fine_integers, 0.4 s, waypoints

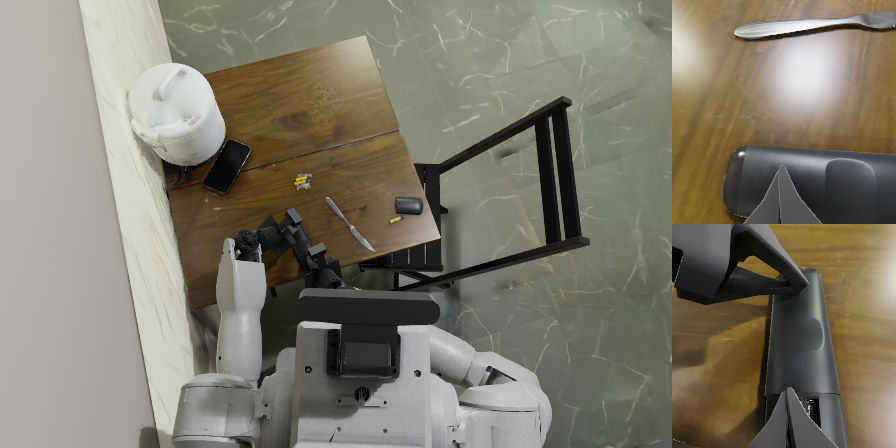R 382 116 35, 64 50 -59, 50 -85 -17, 0. L 466 163 33, 43 -54 -73, -80 -59 -3, 0. Camera 52 37 1393, 31 1 -95, 3 -100 0
38247,11639,3459,-24385,-5598,-11616,0,46633,16265,3324,23695,-12163,9685,0

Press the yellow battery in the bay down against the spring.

37306,10787,2445,-24876,-5803,-11231,0,45364,17066,738,24147,-12108,8831,0
